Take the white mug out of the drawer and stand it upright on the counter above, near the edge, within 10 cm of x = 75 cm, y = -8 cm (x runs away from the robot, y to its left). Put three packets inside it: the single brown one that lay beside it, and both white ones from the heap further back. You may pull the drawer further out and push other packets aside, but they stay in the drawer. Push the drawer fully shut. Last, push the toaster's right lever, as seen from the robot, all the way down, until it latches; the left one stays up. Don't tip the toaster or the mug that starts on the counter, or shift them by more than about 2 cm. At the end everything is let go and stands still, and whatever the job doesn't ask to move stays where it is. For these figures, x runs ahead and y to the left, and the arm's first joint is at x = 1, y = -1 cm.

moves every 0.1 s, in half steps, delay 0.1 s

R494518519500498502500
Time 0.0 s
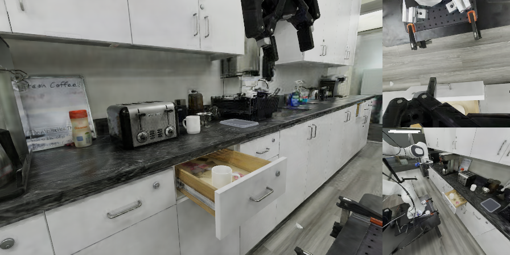C513 R543496334525597502413523457088e628428269

R486536539
R476568576499494506488
R469594605497492508488
R462614631495490508483
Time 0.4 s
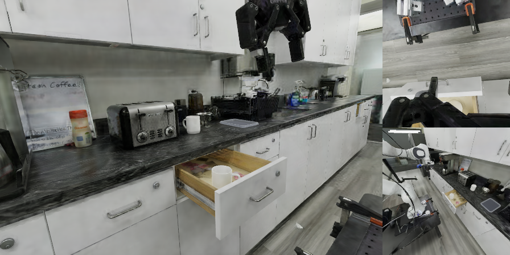C513 R541501339521598503412520456080e626426271

R461626641493490507492
R457630644493488507484
R452632646493488507492
R450632646493488509485
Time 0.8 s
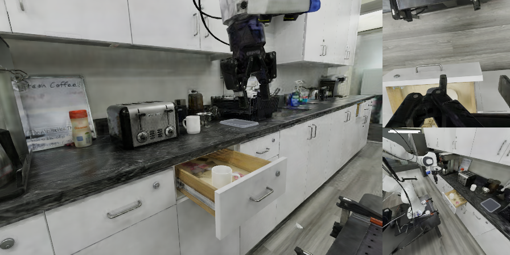C513 R535519358515599503413514452062e615420282

R448632645495488510492
R447630645495486510485
R444628647495486510492
R442630651493486509485
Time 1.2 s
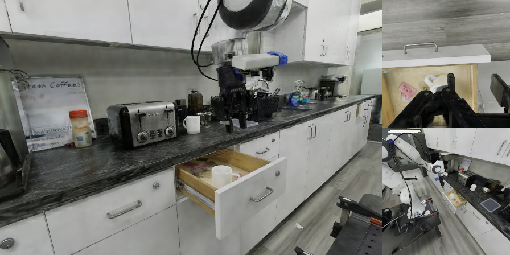C513 R529537378508600503415508448045e601417302

R440632653493488509492
R443624645495488508488
R448616635495488508495
R457590606497490506494
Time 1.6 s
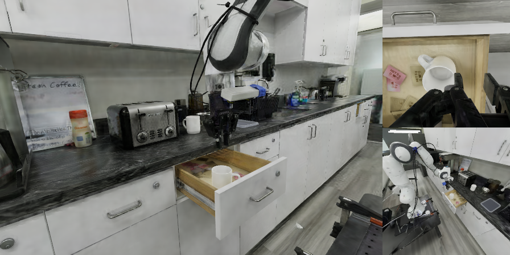C513 R523555397502600501417502444030e589421325

R465566581498492504500
R476536554500494502500
R482516534
R490504523
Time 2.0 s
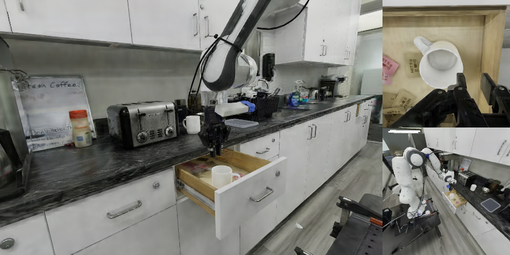C513 R519565407499600499419499442026e583428338

R494498517
R497500514
R499500512
R499502510
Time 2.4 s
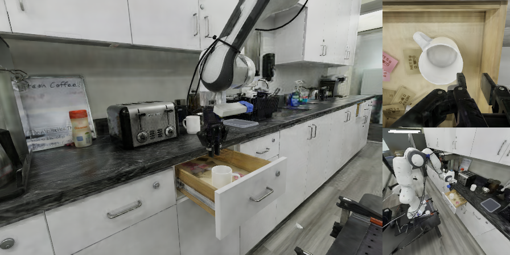C513 R518565408499600500419499441026e583428339

R499502508
R501504506
R502502502
hold
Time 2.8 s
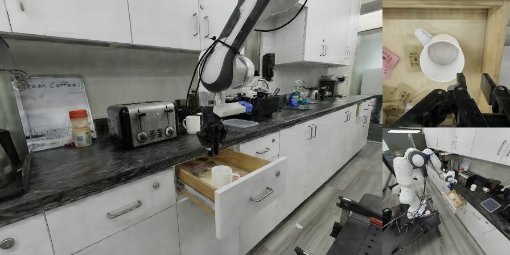C513 R517565409499600501420500440026e583429340

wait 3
R502526498
R502556498
R502580500
R500598502
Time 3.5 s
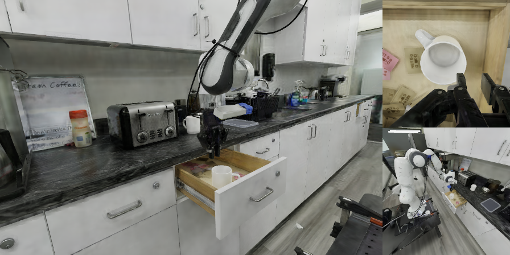C513 R518568409500600500420500440026e582430342

R496594502
R494586501
R490570501
R488560503
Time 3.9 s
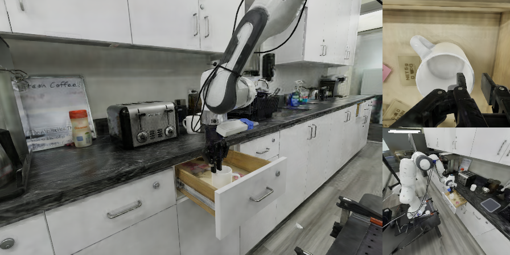C513 R519582409500600499421500439026e578436348

R487540505502504500474
R489522505502504500474
R489508505504506502477
R491502505504506502486
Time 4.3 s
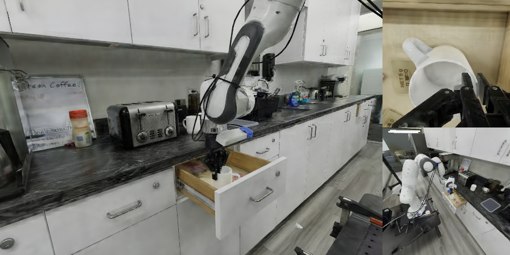C513 R519588409501600499421500438010e576439352

R494500501504506502493
R494502497502506500494
R494474497502504500494
R496444498
